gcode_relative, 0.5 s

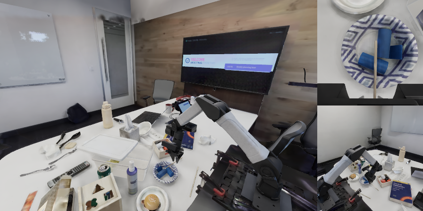R 420 -28 53, -7 40 -91, 100 6 -5, 25. Camera 87 534 648, 62 -71 -34, -75 -66 3

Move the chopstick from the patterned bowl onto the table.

G91 G1 X5.4 Y-0.8 Z-2.8 A0.0 B-0.9 C-0.3 S24.2
